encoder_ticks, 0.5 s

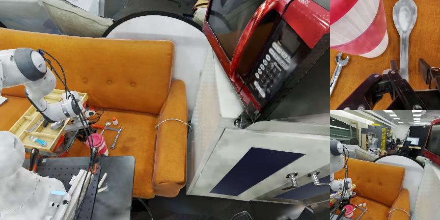R joints 13 79 -3 -93 -4 139 7, 377 33 97, -53 -21 -82, -16 98 -15, 36. Camera -125 -418 1092, 61 -2 -80, -3 -100 0
2195,2952,2010,985,2007,3625,2127,36

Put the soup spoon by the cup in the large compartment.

2194,2983,2010,1007,2006,3649,2127,36
